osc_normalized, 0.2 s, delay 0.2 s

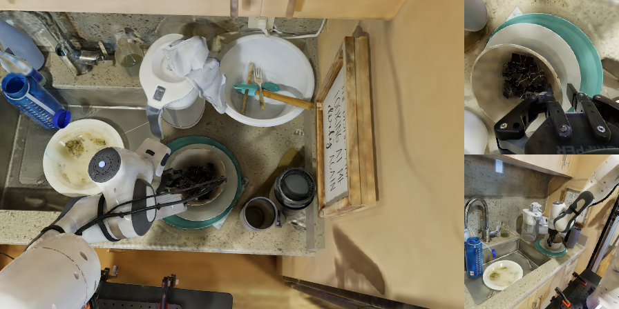R 458 -119 236, 8 -22 -97, -33 91 -24, 29. Camera 269 -287 1276, 27 1 -96, 6 -100 1

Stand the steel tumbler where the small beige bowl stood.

[-0.049, -0.113, 0.249, 0.059, 0.048, 0.030, 0.32]
